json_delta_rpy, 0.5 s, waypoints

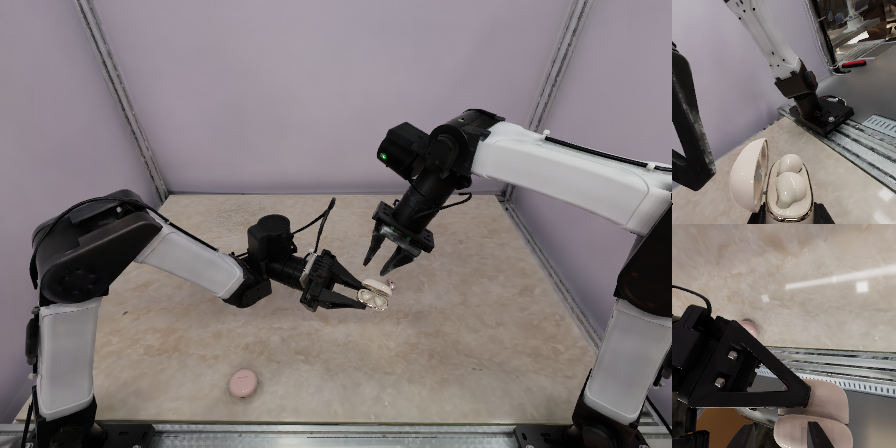R 212 -75 231, -19 49 -85, -34 -85 -41, 27. L 181 -48 181, -41 -91 -2, -83 39 -40, 23. Camera -179 -11 642, 77 1 -64, 1 -100 -1

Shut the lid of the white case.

{"right": {"position": {"x": -22.1, "y": 9.9, "z": -6.0}, "rotation": {"roll": 0.6, "pitch": -0.2, "yaw": 0.3}, "grip": 0.30}, "left": {"position": {"x": -0.1, "y": 0.2, "z": -0.3}, "rotation": {"roll": -0.2, "pitch": -0.1, "yaw": 0.4}, "grip": 0.19}}
